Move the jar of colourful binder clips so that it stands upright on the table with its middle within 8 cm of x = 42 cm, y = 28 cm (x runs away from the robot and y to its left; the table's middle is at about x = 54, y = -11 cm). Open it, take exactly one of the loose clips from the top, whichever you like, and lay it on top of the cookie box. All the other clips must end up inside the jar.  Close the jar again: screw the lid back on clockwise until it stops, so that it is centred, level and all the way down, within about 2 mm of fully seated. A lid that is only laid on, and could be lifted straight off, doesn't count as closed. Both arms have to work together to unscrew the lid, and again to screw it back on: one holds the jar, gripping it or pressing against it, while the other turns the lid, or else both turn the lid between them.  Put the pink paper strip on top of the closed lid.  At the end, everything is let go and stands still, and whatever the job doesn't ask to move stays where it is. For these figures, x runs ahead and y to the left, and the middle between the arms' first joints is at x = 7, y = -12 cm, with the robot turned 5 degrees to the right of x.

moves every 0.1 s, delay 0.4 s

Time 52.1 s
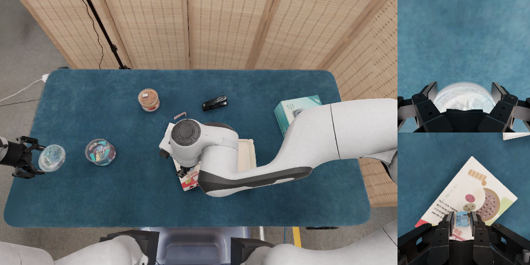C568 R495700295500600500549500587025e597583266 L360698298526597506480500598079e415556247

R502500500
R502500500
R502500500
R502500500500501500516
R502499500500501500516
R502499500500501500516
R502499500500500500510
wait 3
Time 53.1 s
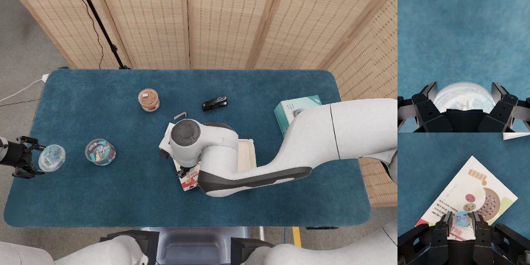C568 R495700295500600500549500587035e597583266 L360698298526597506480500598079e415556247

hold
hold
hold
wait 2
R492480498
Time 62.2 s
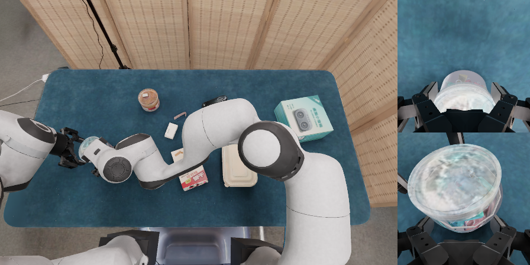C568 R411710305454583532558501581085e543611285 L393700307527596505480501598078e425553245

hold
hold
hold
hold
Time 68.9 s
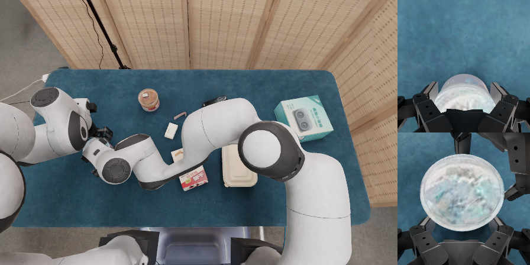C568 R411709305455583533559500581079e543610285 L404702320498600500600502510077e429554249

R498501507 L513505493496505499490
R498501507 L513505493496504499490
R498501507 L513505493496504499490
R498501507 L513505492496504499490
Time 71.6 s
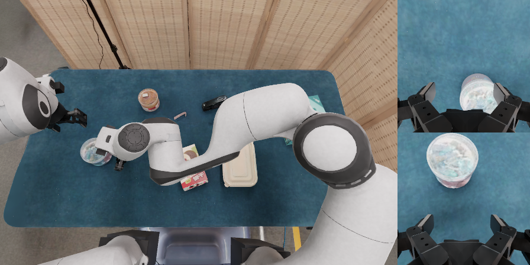C568 R435693307463591516521491597085e564593282 L388679324499600500598501522085e429549235

R543505541497485491460 L456480470498493500500
R542505541497485491468 L456480471498493500500
R542505540497486492476 L455480472498493500500
R542505540497486492485 L455480472498494500500
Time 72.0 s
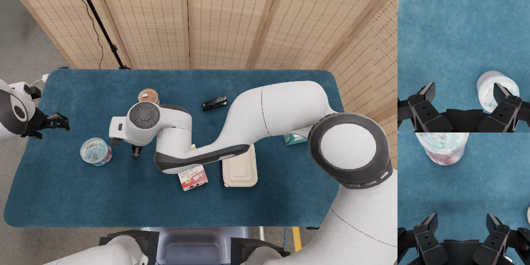C568 R446693317470595512503489599069e570593281 L376676317500600501595500532085e428549232

R543505540496486492494 L454480472498494500500
R543505540496486491500 L455481472498493500500
R543505540496485491500 L468485478498496500500
R543505540497485492500 L481489485
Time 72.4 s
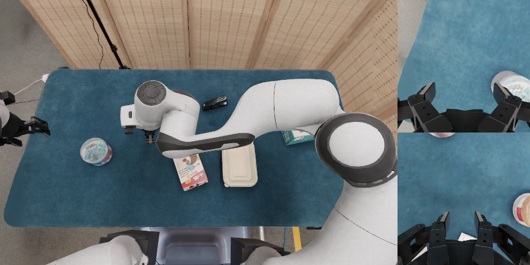C568 R455693326478597508488489599038e574595282 L365672311500600501592500540085e427548229

R541504538497486493500 L492493491
R533504529497491495500 L497495493497502499500
R530505526496493495500 L498496494497502499500
R527505523496494496500 L498496494497502499500
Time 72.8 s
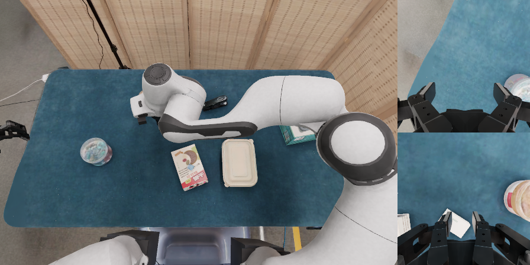C568 R467694338488599504468492594032e576597282 L351668304499600502588500548085e425548228

R526505522497494496500 L497496495
R524505520497495496500 L496497496
R521505518497496497500 L497498497
R519505516498498497500 L499500498
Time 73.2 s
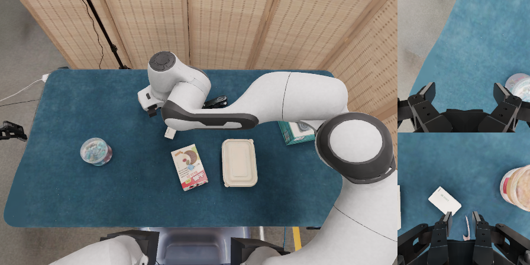C568 R473694345493600503457494590032e576599283 L351667303499600502587500549085e425548228

R518505515498498497500
R518506515498499497500
R519506515498499497500
R519506515498499498500
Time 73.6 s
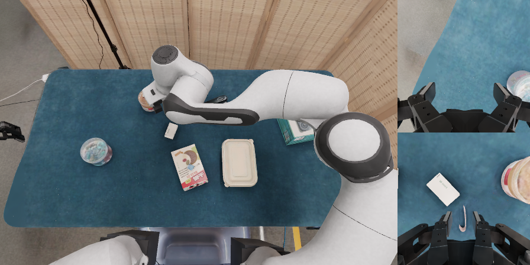C568 R478694349497600502450497587032e576600283 L350666302500600500588500547085e425548227

R517506513
R515506512
R514506510
R513506509
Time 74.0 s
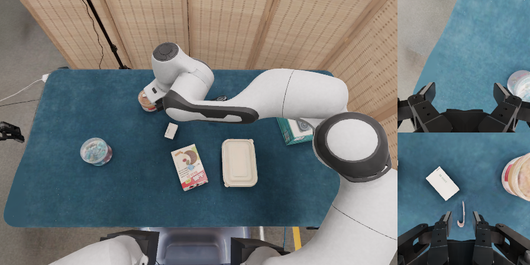C568 R480694351499600501447498585032e576600284 L350666302500600500588500547085e425548227

R513506508498502498500
R513506508499502498500
R511505507
R507503505
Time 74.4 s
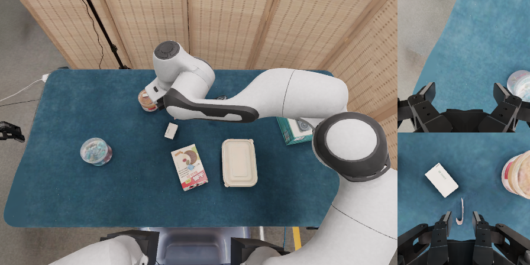C568 R480694352499600501446498584032e576601284 L350666302500600500588500547085e425548227

R503501502
hold
hold
hold
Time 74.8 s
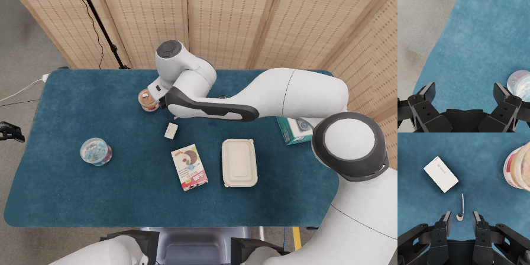C568 R483695354500600501447500584032e576601284 L350666302500600499588500547085e425548227

hold
hold
hold
hold
R498505498
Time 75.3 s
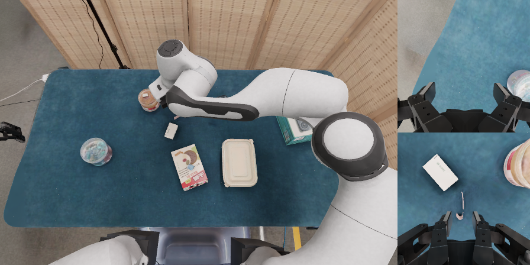C568 R483695354500600500447500585032e575601284 L350666302500600499588500547085e425548227

R494511497500499500500
R494521497
R495527498
R496529500
R497522504
R496519506502500502500
R496515507503500502500
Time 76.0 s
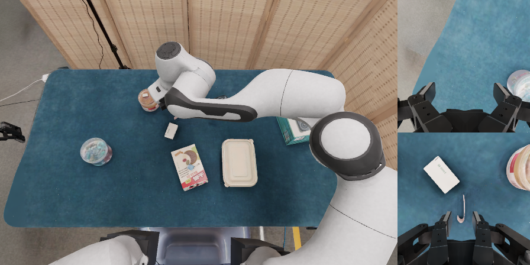C568 R483698353501600499446502584032e575602284 L350666302500600499588500547085e425548227

R496514508503500502500
R495514507503500502500
R495514507503500502500
R495514507503500502500
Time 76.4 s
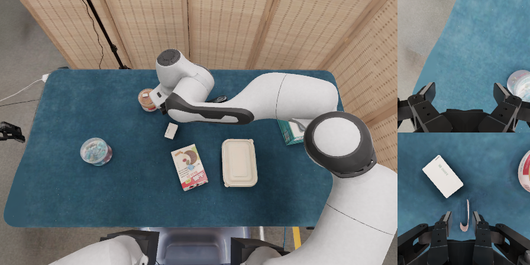C568 R483704351502600497446504584032e574605285 L350666302500600500588500547085e425548227

R495514507503500502500
R495511507503500502500
R496508507504500502500
R496505507504500502500
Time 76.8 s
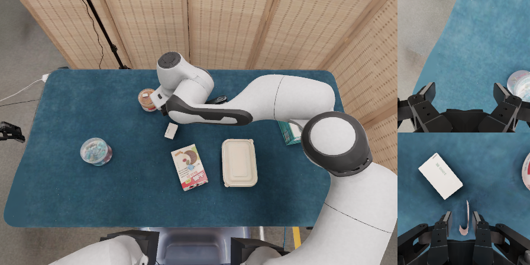C568 R483707351502600497446504584032e573607286 L350666302500600500588500547085e425548227

R496503507504500502500
R496503506503500502500
R496503506503500502500
R497503505502501502500
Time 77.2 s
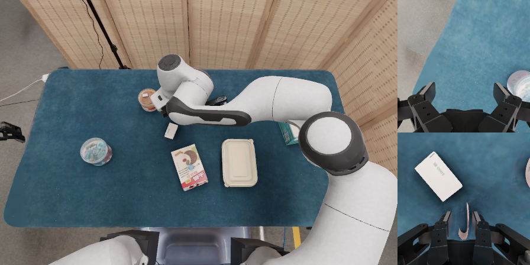C568 R483710352502600497446504584032e573608286 L350667302500600500588500547085e425548227

R498503503
R499502501
hold
hold
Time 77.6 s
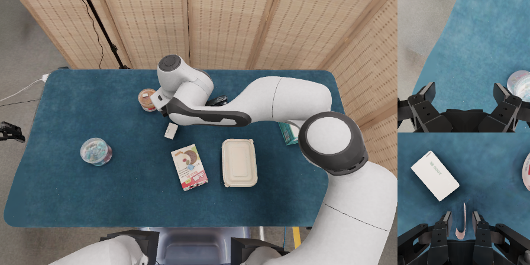C568 R482710353501600499445502584032e573608286 L350667302500600500588500547085e425548227

hold
hold
hold
R501499500500500500468
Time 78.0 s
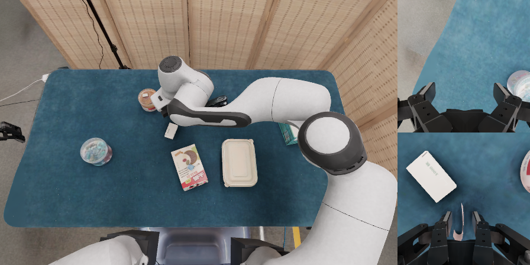C568 R482711353500600500446500584032e573609287 L350667302500600500588500547085e425548227

R500499500500500500468
R500499500500500500471
R500499500500500500480
R500499499500500500488
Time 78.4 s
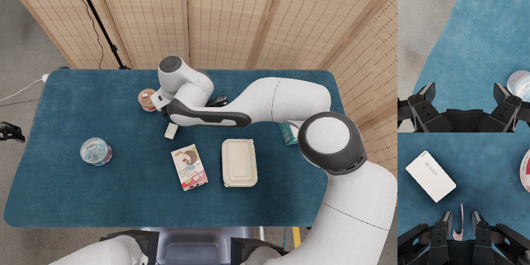C568 R482711353500600500446500584031e573609287 L350667302500600500588500547085e425548227

hold
hold
hold
hold
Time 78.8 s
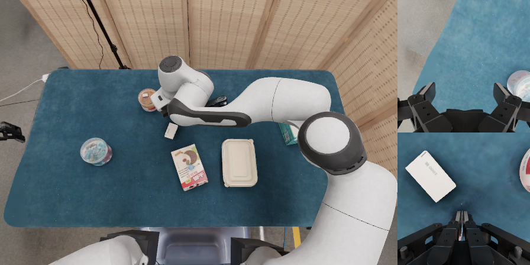C568 R482711353500600500446500584003e573609287 L350667302500600500588500547085e425548227

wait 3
R500477499
R501454499
R499435497
R501424494
R488432482499499497497
R474446472499498496497
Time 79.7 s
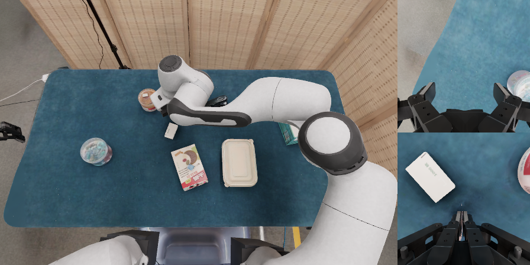C568 R481709354499600500446499584003e573608286 L350667302500600500588500547085e425548227

R465469466498498496497
R460487464498499496497
R460498466498499496497
R462502468497500497497
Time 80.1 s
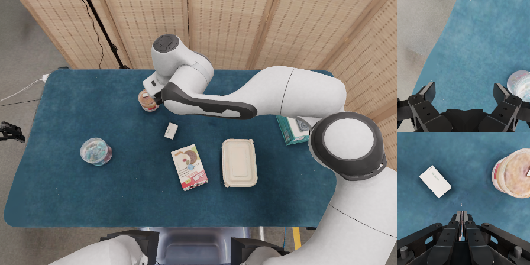C568 R477688354497600502447497585003e574601284 L350667302500600500588500547085e425548227

R463502472498500497497
R464502475498501497497
R463502476498501497497
R461502477498501497497
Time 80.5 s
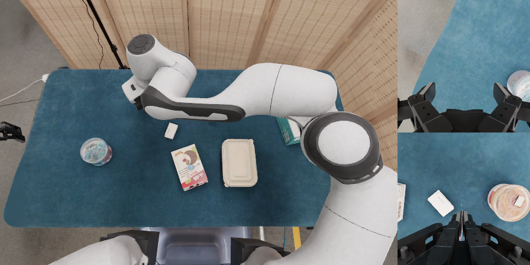C568 R464682345498600502446497584003e567598283 L350667302500600500588500547085e425548227

R460503478498501497497
R459503478497500497497
R459504478497500497497
R458505478497501498497
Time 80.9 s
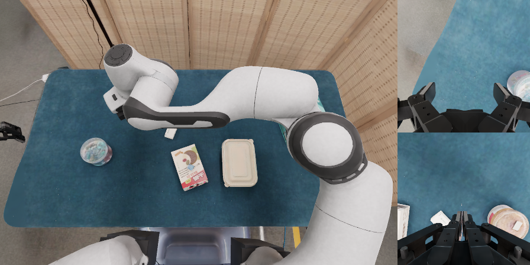C568 R453682337498600502445497584003e561598284 L350667302500600500588500547085e425548227

R458505477497501498497
R458505477497501498497
R458505477497501497497
R458504478497501497497
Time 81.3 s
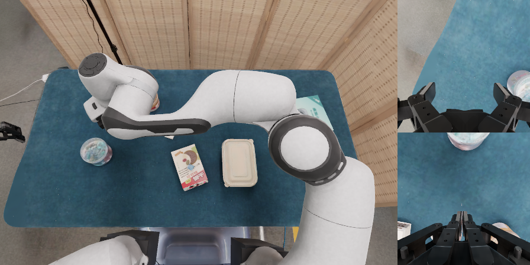C568 R439682329498600503445497583003e550599283 L350667302500600500588500547085e425548227

R457504478497501498497
R457504478497501498497
R457505478498501498497
R458507478498501498497
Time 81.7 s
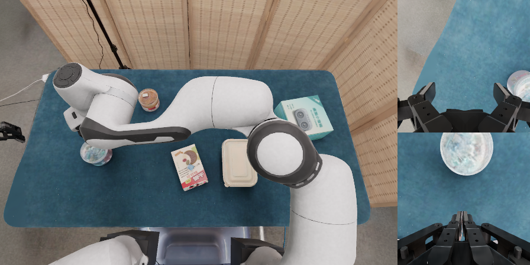C568 R427682322498600502445497584003e540601282 L350667302500600500588500547085e425548227

R461508480498501498497
R470507485498501497497
R479513492498501497497
R487517497498501498497
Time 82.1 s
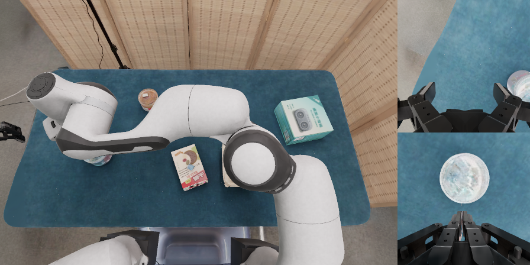C568 R414682315498600502445497584003e529604278 L350667302500600500588500547085e425548227

R491519499
R494519500
R494516500
R493513499
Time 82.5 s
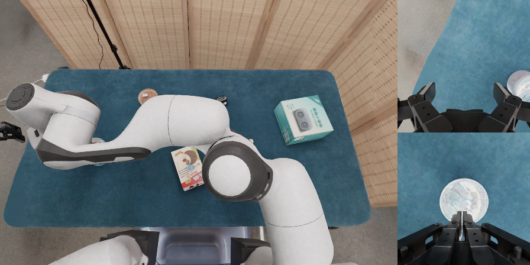C568 R405684310499600501445498584003e521607275 L350667302500600500588500547085e425548227

R492511499
R491510499
R491510500
R491509500
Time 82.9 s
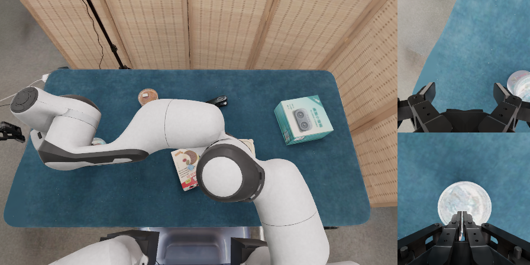C568 R404690309500600499446500584003e518611274 L350666302500600500588500547085e425548227

R492507501
R493505501
R493503502
R494502502
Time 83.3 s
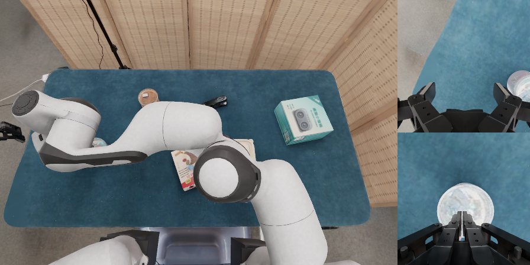C568 R404692308500600499446501584003e517612274 L350666302500600500588500547085e425548227

R494501502
R494501502
R495502501
R496501500
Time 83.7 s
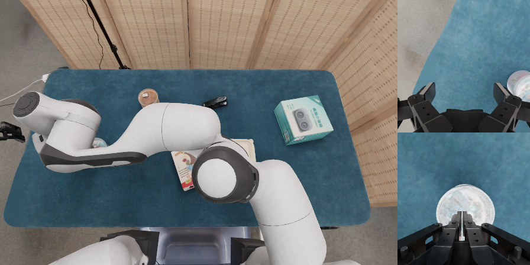C568 R403693308500600499446501584003e517613274 L350666302500600500588500547085e425548227

R498501500
hold
hold
hold
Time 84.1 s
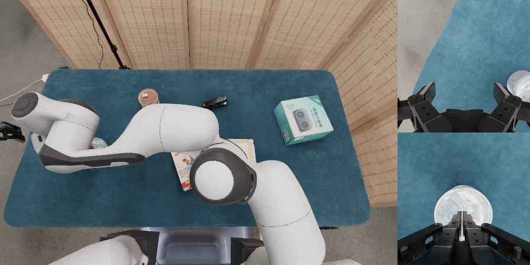C568 R402693308500600500447500585003e516614273 L350666302500600500588500547085e425548227

hold
hold
hold
hold
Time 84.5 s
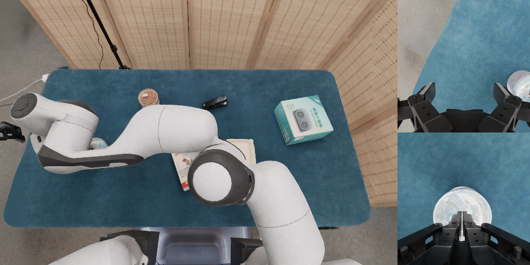C568 R401694308500600500447500585003e515614273 L350666302500600500588500547085e425548227

R501500500500500500523
R501500500500500500523
R501500500500500500521
R501500500500500500513
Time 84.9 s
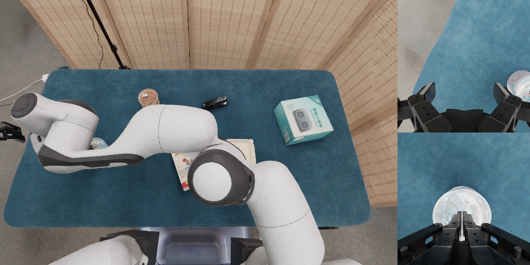C568 R401694309500600500446500584003e515614273 L350666302500600500588500547085e425548227

R501500500500500500505
hold
hold
hold
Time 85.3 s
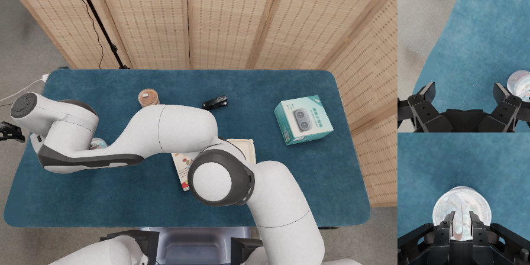C568 R401694309500600500446500584024e515614273 L350666302500600500588500547085e425548227

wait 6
R501478499
R502456499
R518442496
R535434492
R550444488500500497500
R558458485500500496500
R557472483500501495500
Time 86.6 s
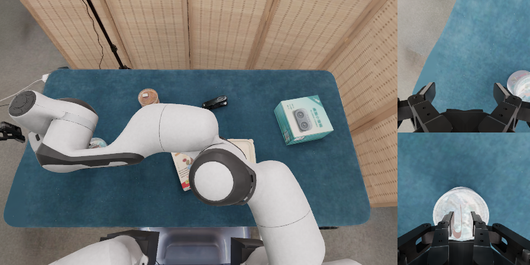C568 R401692309499600500446499584026e515613273 L350666302500600500588500547085e425548227

R545484483499501495500
R538488483499502496500
R531489484500502497500
R527488486500502498500
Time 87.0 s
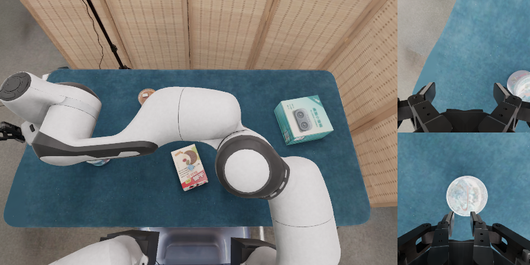C568 R410674309497600500445498583026e527602276 L350666302500600500588500547085e425548227

R524488488500502498500
R520488490500503498500
R517490491500503499500
R514491492500503499500
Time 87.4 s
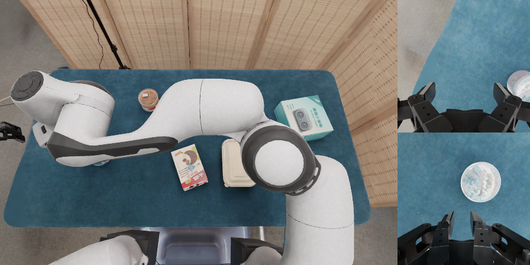C568 R419671306499600500444499583026e536597279 L350666302500600500588500547085e425548227

R513491492
R513491493
R512491493
R509492494
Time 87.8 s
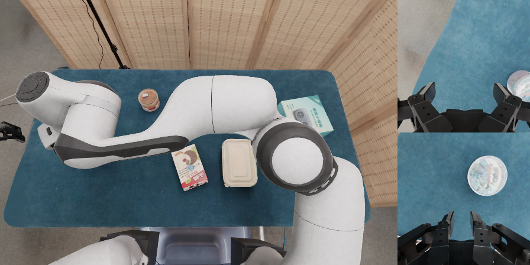C568 R425669305500600500444500583026e542593279 L350666302500600500588500547085e425548227

R507494494
R504495495
R503495495
R503495495
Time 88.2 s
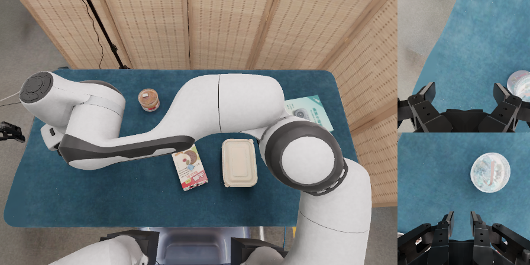C568 R428668304500600500444499583026e545592279 L350666302500600500588500547085e425548227

R503495495
R502495497
R502496498
R501498499
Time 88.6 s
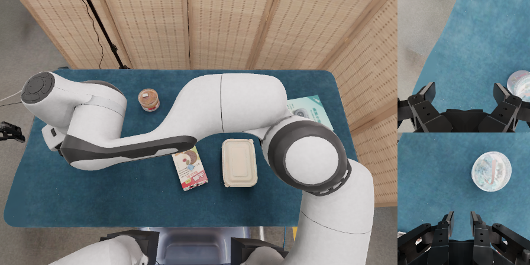C568 R429667303500600500444500583026e546591279 L350666302500600500588500547085e425548227

hold
hold
hold
hold
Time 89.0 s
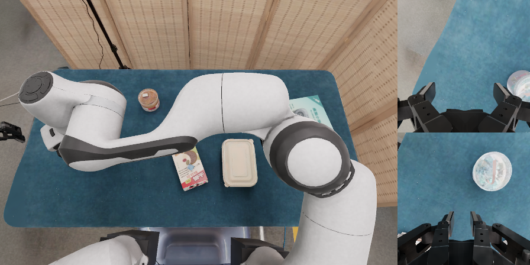C568 R429666303500600500446500584026e546590278 L350666302500600500588500547085e425548227

hold
hold
hold
hold
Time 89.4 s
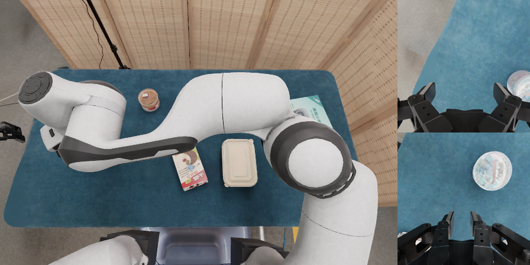C568 R429666302500600500446500584026e546590278 L350666302500600500588500547085e425548227

hold
hold
hold
hold
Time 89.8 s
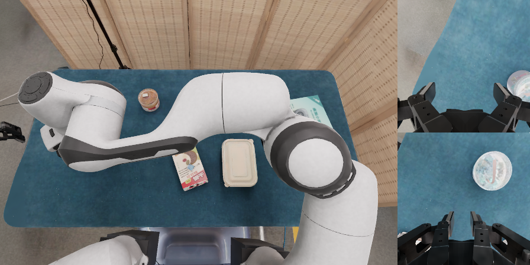C568 R429666302500600500446500584026e546590278 L350666302500600500588500547085e425548227

hold
hold
hold
hold
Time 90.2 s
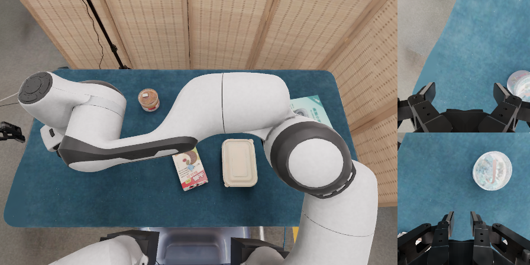C568 R429666302500600500446500584026e546590278 L350666302500600500588500547085e425548227

done
